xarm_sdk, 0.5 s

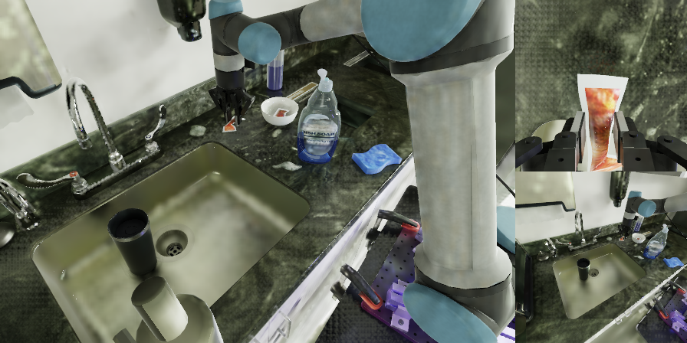R 665 -5 82, 0 1 -100, -95 -30 0, 21. Camera 116 489 576, 49 -53 -69, -74 -67 -1
arm.set_servo_cartesian([665.2, -4.7, 82.2, 179.9, 0.5, -72.3])
arm.set_gripper_position(208)

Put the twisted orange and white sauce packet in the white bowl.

arm.set_servo_cartesian([665.9, -5.2, 91.7, 180.2, 0.3, -72.3])
arm.set_gripper_position(0)
